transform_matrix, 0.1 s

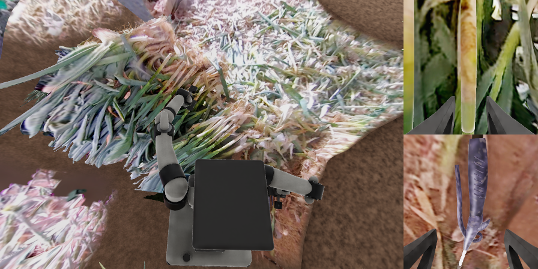R 133 -420 108, -1 0 -100, 7 100 -1, 67. L 597 142 419, 35 -13 -93, -43 -90 -3, 31. Camera -199 39 1558, 46 1 -89, 3 -100 0
right matrix: -0.998 0.068 -0.013 0.133 0.068 0.998 -0.005 -0.420 0.013 -0.006 -1.000 0.108; gripper: 0.067
left matrix: 0.833 -0.427 0.351 0.597 -0.408 -0.904 -0.130 0.142 0.373 -0.035 -0.927 0.419; gripper: 0.031

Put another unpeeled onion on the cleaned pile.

right matrix: -0.998 0.069 -0.014 0.133 0.069 0.998 -0.005 -0.421 0.014 -0.006 -1.000 0.108; gripper: 0.068
left matrix: 0.826 -0.424 0.371 0.606 -0.409 -0.904 -0.124 0.140 0.388 -0.049 -0.920 0.409; gripper: 0.032
